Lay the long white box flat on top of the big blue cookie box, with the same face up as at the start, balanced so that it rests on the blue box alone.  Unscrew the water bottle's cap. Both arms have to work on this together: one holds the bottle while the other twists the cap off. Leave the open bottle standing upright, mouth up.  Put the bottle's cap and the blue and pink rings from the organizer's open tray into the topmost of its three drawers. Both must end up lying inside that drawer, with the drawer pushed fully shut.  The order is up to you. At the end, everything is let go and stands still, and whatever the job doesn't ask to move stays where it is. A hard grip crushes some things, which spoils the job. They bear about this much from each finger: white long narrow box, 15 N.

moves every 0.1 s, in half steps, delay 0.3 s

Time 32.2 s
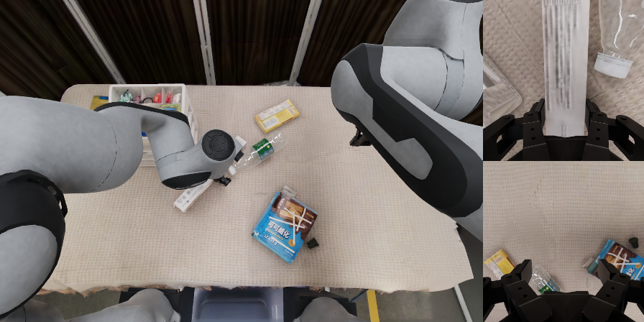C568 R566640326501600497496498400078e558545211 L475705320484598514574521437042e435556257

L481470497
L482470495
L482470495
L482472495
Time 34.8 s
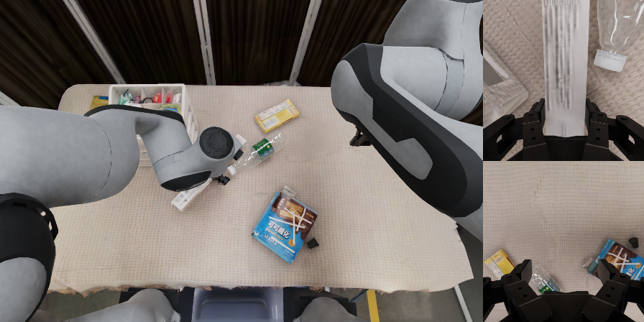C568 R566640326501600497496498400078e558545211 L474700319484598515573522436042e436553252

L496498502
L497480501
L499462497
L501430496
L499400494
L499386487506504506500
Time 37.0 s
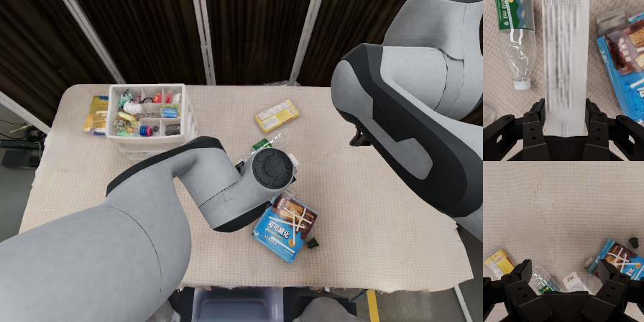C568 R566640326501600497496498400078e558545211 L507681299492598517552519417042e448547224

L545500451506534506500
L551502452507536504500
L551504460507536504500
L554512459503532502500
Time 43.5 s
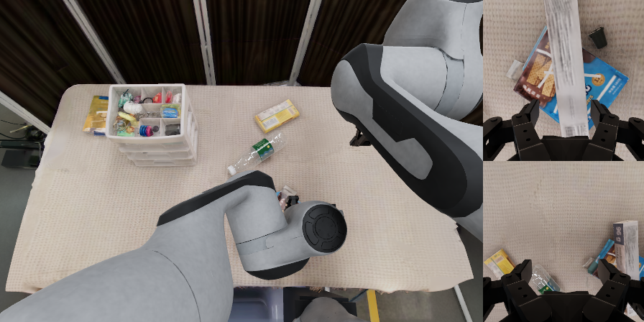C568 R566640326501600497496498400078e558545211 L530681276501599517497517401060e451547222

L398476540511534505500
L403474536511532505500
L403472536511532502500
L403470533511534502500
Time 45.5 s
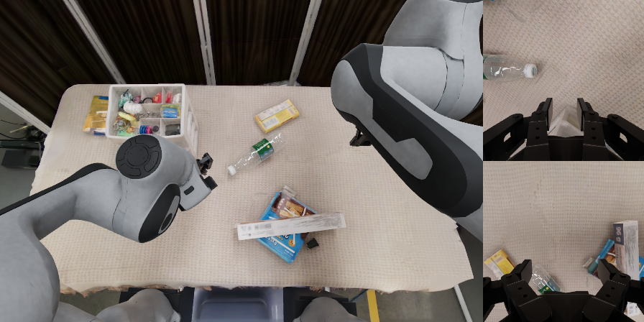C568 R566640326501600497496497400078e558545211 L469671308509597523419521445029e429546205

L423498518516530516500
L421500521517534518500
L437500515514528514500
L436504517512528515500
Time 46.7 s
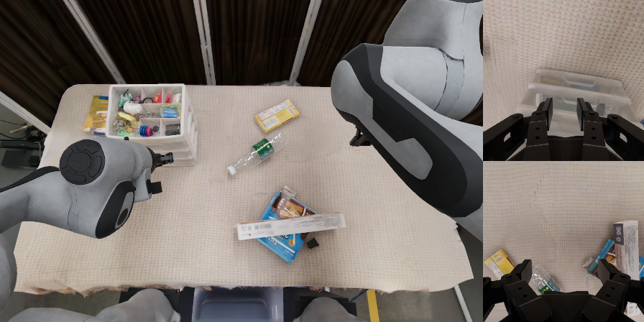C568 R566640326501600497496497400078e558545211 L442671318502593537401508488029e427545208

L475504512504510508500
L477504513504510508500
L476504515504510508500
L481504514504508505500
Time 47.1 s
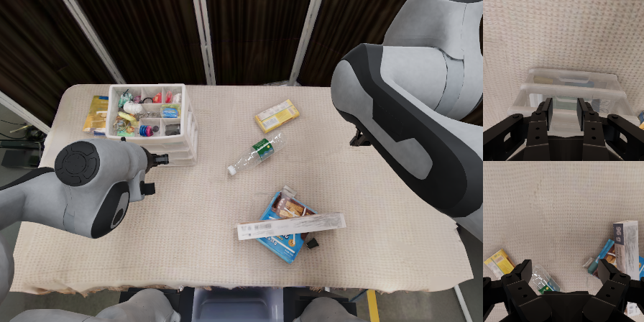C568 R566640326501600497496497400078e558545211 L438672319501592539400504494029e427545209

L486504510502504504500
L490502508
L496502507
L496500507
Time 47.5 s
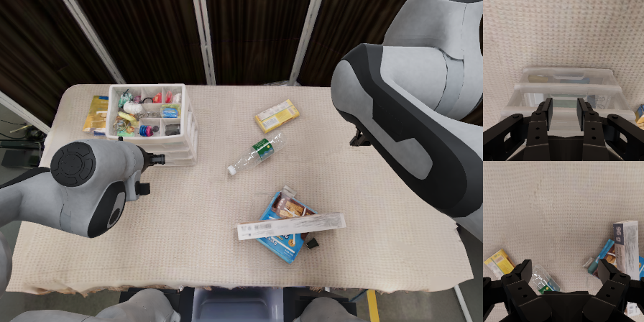C568 R566640326501600497496498400078e558545211 L436672320501592540400502498029e427545211

L496502507
L495502504
L496502502
hold
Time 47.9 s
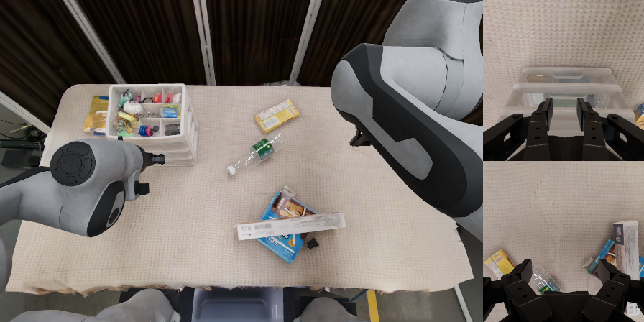C568 R566640326501600497496498400078e558545211 L435672321500592540400501499029e427545211

hold
hold
hold
hold
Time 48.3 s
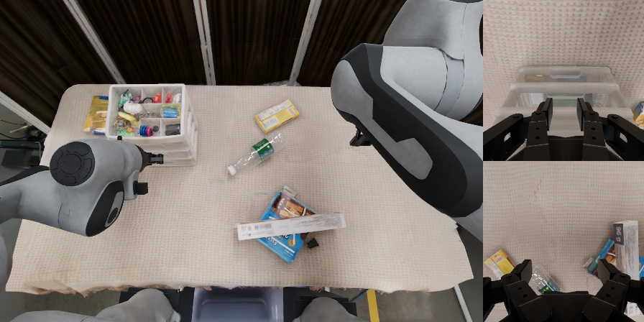C568 R566640326501600497496498400078e558545211 L434673321500592540400500500029e428545212

R479516503503494495500 L502504508
R459532507504486491500 L500510517497502501500
R437550511506480487500 L500514524
R427564511507476483500 L502516530494502501500
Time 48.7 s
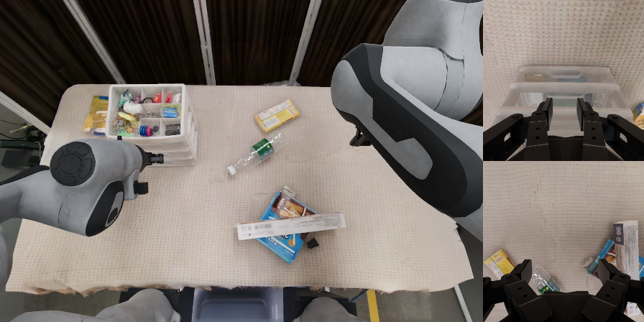C568 R566640326501600497496498400078e558545211 L434673321500592540400500499029e428545213

R428570514506476480500 L503518531494502498500
R428574517506474480500 L504514529
R431576521506474480500 L503512528
R433576525506474480500 L502508526
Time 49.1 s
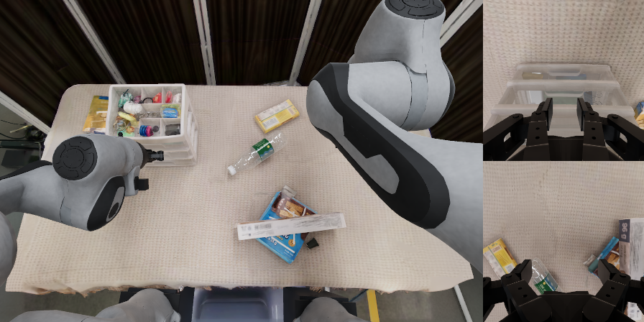C568 R557644326506600500505500400078e557545212 L434674324499592539400500499029e428545216

R432578526505476482500 L502506518
R429578527505476482500 L503504509
R426578527505476482500 L504502505
R423578528507474483500 L504500501
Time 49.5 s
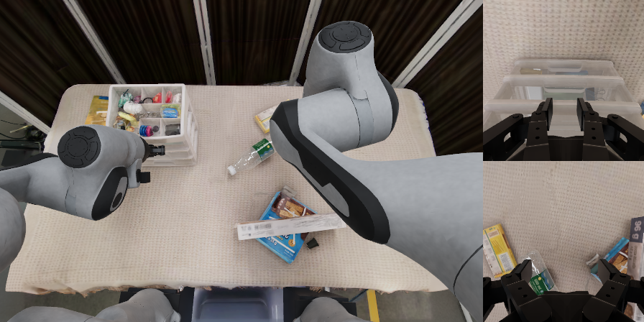C568 R546653327514599505518502402078e555545215 L434675328500592538400500498029e428545222

R422578527506474484500 L504498501
R422578527506474484500 L504498501
R422576527506474484500
R419576530506474484500
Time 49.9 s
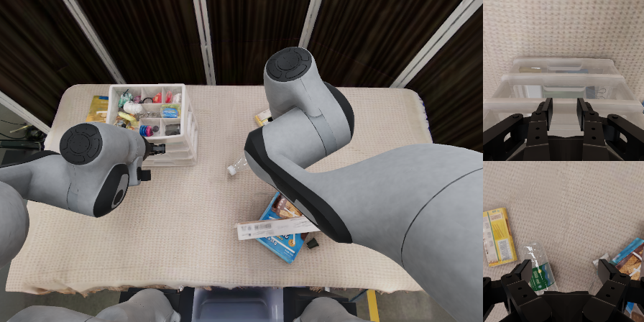C568 R535662329523597510530503405078e553546222 L434676329500593538400500498029e428545223

R420572533504476486500
R434558533504482491500
R442552533503484492500
R450546531502486494500
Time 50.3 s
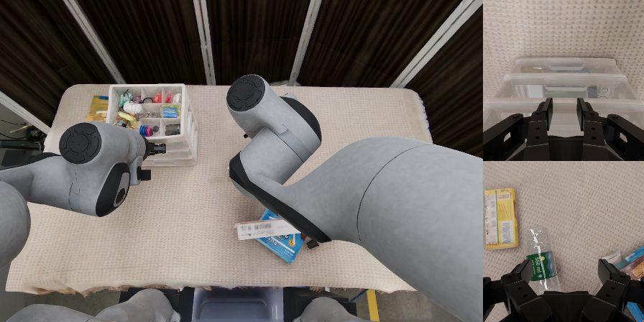C568 R525671329529594516543502410078e550547229 L435676329501593538400501500029e428545223

R454544529502486494500
R458540527503488495500
R462538525503490495500
R464536524502492497500
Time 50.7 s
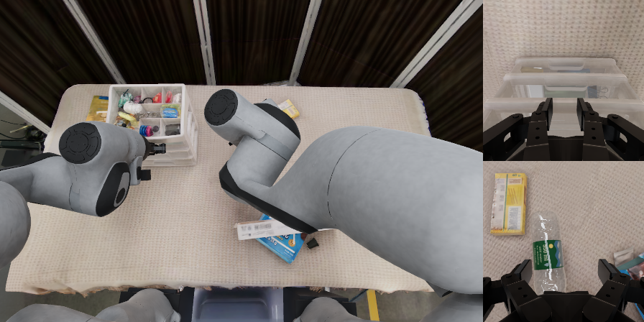C568 R518676331532593520550501413078e548550236 L435676329501593538400501500029e428545223

R467534521502494497500
R468532522502494497500
R469532520502494497500
R472530520501494496500
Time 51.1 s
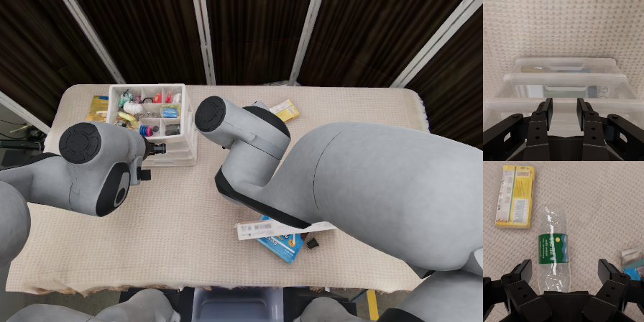C568 R514679332534592522554500416078e547551239 L435676329501593538400501500029e428545223

R476528518501494496500
R481524518
R486520517
R489518517
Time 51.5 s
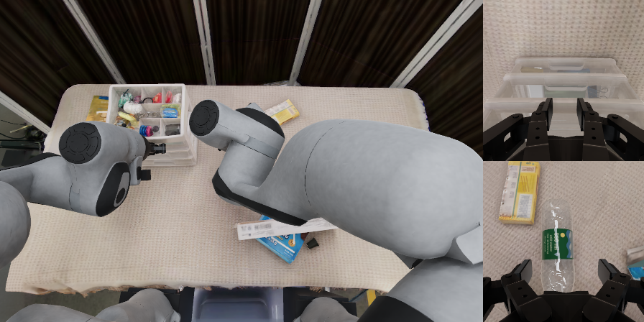C568 R512681332534591523556500417078e546552241 L435676329501593538400501500029e428545223

R489518517
R490518515
R489518512
R492514509
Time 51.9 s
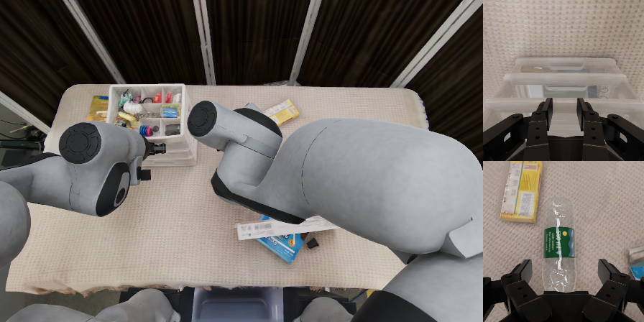C568 R511681333534591524557500418078e545553243 L435676329501593538400501500029e428545223

R494508506
hold
R500496500
R501494498
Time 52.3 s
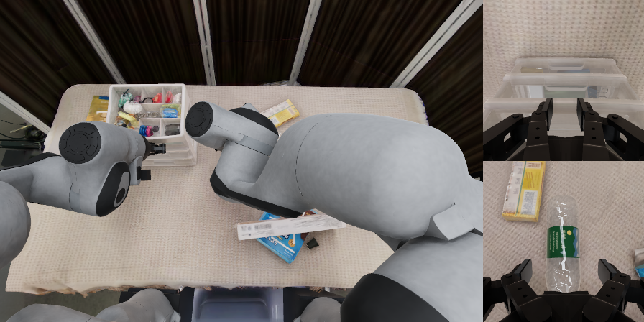C568 R510684334535591524557499418078e545554245 L434676329501593538400501500029e428545223

R502494497
R502494497
R503494495
R503494495
R503494495
R505494496
R505494496
R505494496
R503496495
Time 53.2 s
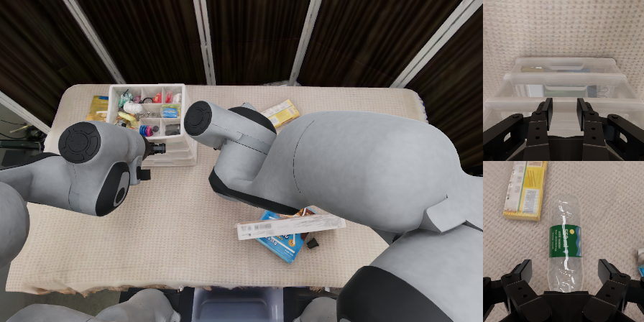C568 R509684335535591524557499418078e544555246 L434675329501593538400501500029e428545223

R503498495
R503500495
R503502495
R502502497
hold
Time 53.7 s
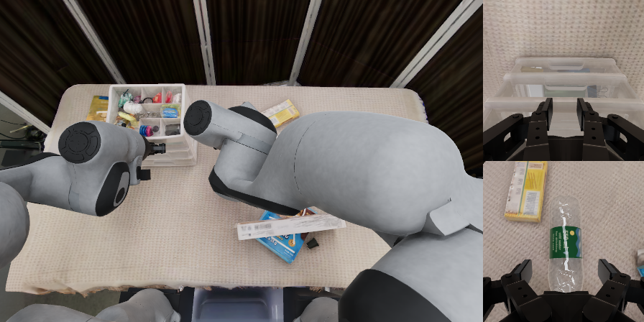C568 R509683335535590524557500418078e544554246 L434675329501593538400501500029e428545223

hold
hold
hold
R506520506 L499502497499500502523
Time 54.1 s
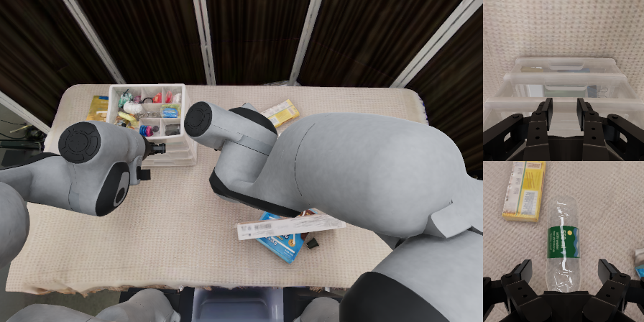C568 R510683334535590524557499418078e545554245 L434675329501593538400501500029e428545223

R512540511 L499502497499500502523
R519564518 L500502500499500502521
R525588524 L500500500500500500508
R524602528
R522606529
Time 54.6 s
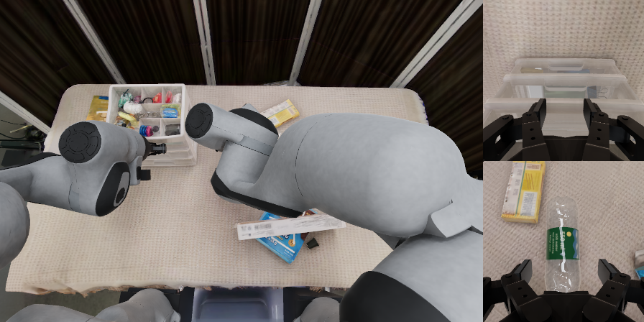C568 R511684334536590525557500418078e545554246 L434676329500593537400501500048e428545223

R518604531 L500500486497500501500
R516598537 L500500468494500501500
R504572537 L499498441490500501500
R498550532 L500498418486500500500
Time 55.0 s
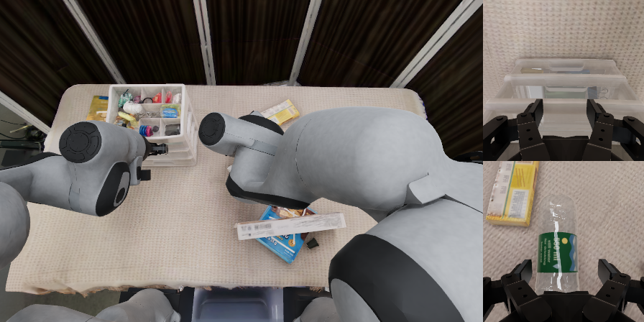C568 R516695335536590525558500418078e545558252 L434676329500593537400500500052e428545222

R491532528 L500498428488500499500
R489520527 L500498425488500499500
R489518524 L501498431488500499500
R490518522 L500498435490500501500
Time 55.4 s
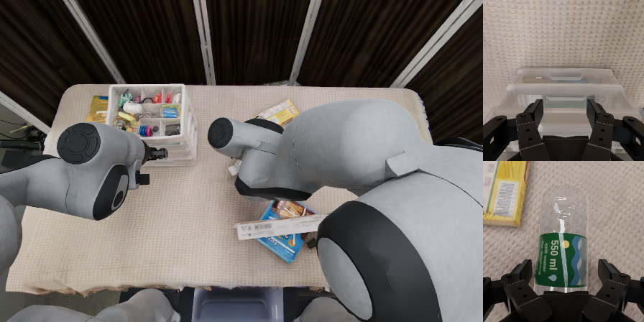C568 R519703337536590524557499418078e544562258 L434676323500595532400500500052e427545218

R492520519 L499498451493500500500
R494518513 L500498457494500501500
R497514508 L498498463
R499506504 L499498466494500501500
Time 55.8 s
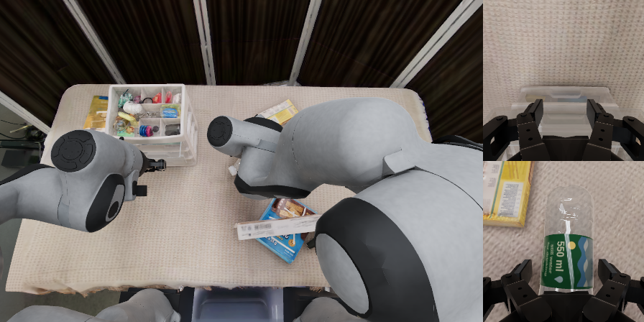C568 R518703339535590524557500418078e544563259 L435675314500596526400500499052e425546209

L500498468e482508466
R501494498 L498498470
R499492497 L499498473496500499500
R501492496 L501498474
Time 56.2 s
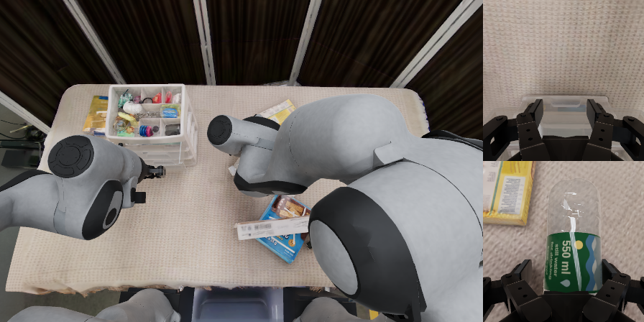C568 R517706340535591524557499418078e543565262 L435675309500597523400500499052e424546204

R502492497 L501498477
R502492497 L501498484
R504492498 L501498488
R504492498 L500498493
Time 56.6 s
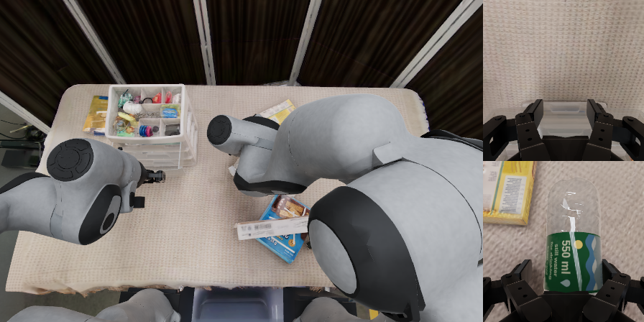C568 R517706340535591524557499418078e543565262 L434675306499598521400500500052e423547200

R502492497 L501498496
R502494497 L501498496
R502496494 L501498496
R503498492 L501498496
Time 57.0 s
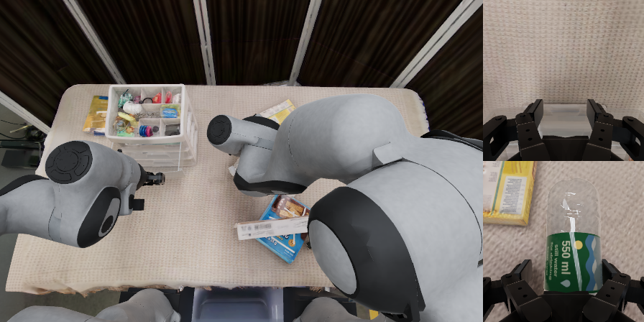C568 R517706340535591524557500418078e543565262 L434675305500598521400500500052e422547199

R503500492
R504500493
R503500495
R502500497
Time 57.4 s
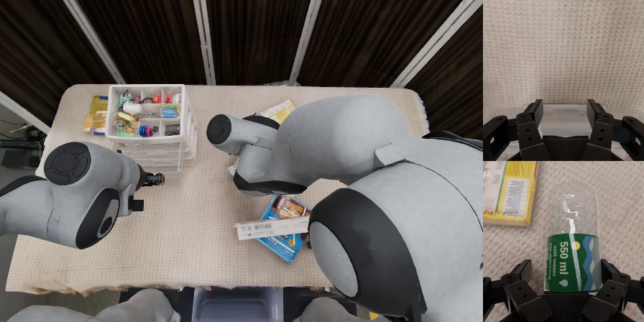C568 R517705341535591524557500418078e543564261 L434675304500598521400500500052e421548198

hold
hold
hold
hold
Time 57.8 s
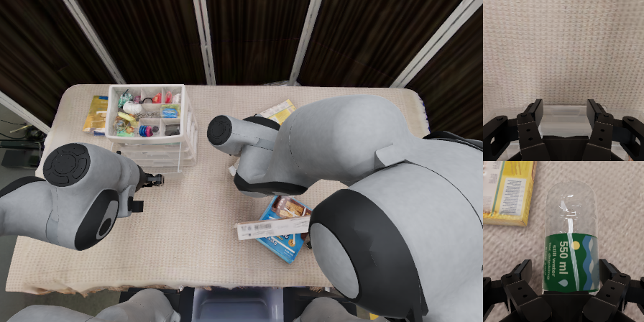C568 R517705340535590524557500418078e543564261 L434675304500598521400500500052e421548197

hold
hold
hold
hold
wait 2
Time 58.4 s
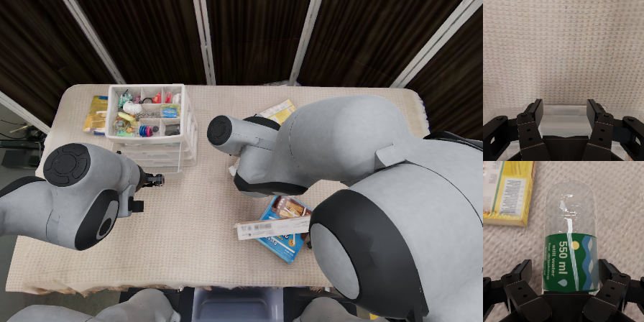C568 R517705340535590524557500418078e543564261 L435675304500598521400500499052e421548197

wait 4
L499500504500500500492
L501500503500500500492
L501500503500500500493
hold
L502504497
L501506496
L501506496
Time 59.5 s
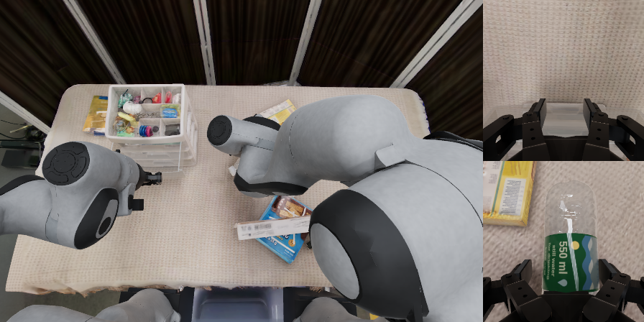C568 R517705340535590524557500418078e543564261 L434675305500598522400501498044e421548197

L501506496
L501506496
L501506496
L501506496
L501506496
L499504497
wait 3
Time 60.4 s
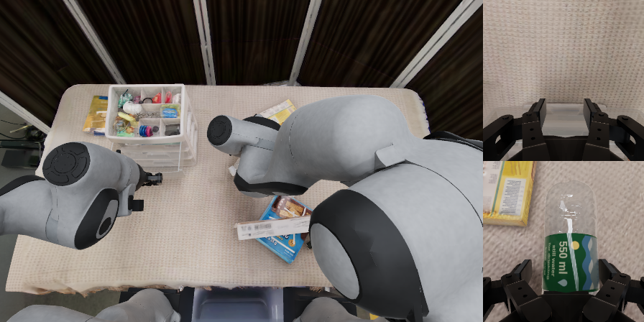C568 R517705340535590524557500418078e543564261 L435675304500598521400500499044e421548198

hold
R500500500499500502460 L499500490490500501500
R500500500499500502460 L500498478480500501500
R500500500499500502460 L503470478474496499500
R500500500499500502460 L504438486473490497500
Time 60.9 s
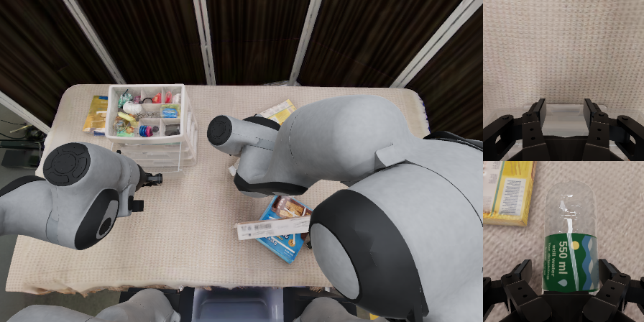C568 R517705340535590524557500418077e543564261 L434675304500598521400500500044e421548198

R500502500499500502460 L505406503482482495500
R500502500499500502460 L507388514491476496500
R500502500499500502460 L507402514498478496500
L510418521501468496500
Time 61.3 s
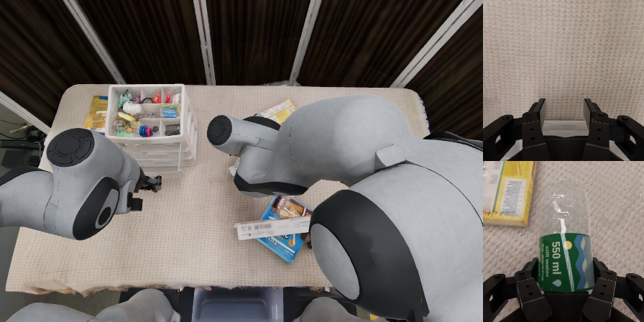C568 R517705340535590524557500418058e543564261 L434674299498600506400499497044e420548197

L510434528502458497500
R498484499 L507446536501448496500
R498466499 L505452542499444497500
R491448496497500508490 L501458549498442499500
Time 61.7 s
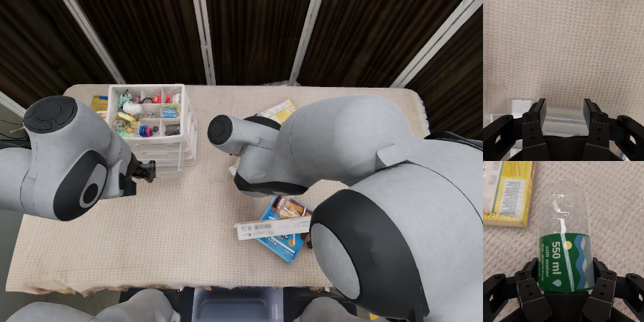C568 R518705340535591524557500418058e544564261 L434661302499600503401499487044e419550192

R487432494496502514490 L498466554498440499500
R480432487492504526490 L497472558496440499500
R476438479488506535490 L496474560496440499500
R475448473487508542490 L498476561493440500500
